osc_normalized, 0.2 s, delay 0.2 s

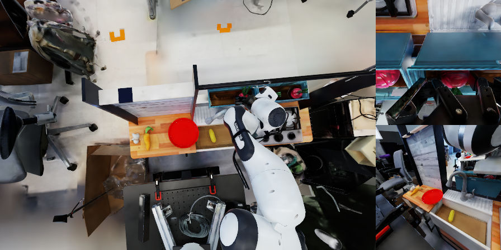R 737 -326 254, 45 1 -89, -3 100 0, 50. Camera 527 -12 1143, 9 -1 -100, -7 -100 0

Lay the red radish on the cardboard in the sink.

[-0.020, -0.001, 0.112, 0.000, 0.000, 0.000, 0.77]
